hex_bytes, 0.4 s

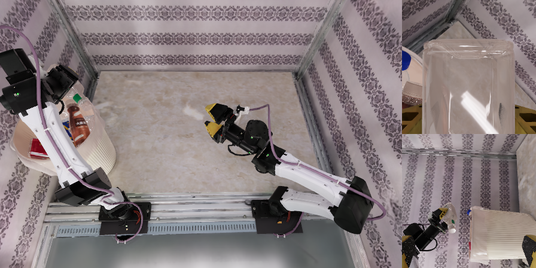R 36 634 427, -79 -1 61, 2 100 4, 92. L -415 542 488, -11 63 77, 69 -51 51, 51. Camera 950, 2 87 49, 100 -2 0

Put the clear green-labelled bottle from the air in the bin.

8077FC7E88198177FB0009515E678FA088B590DBBF
